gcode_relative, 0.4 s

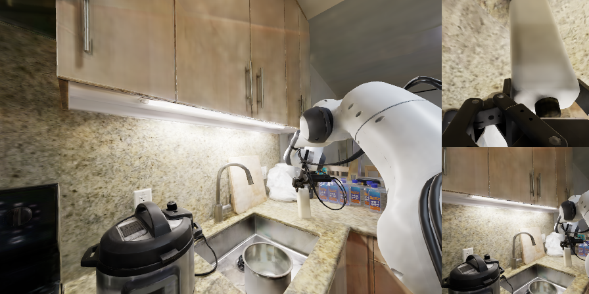R 433 -703 313, 31 -33 -89, 72 70 -1, 66. Camera 110 327 588, 71 -71 1, -71 -71 -2

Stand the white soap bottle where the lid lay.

G91 G1 X-0.4 Y0.0 Z-0.5 A0.6 B0.1 C0.1 S79.0
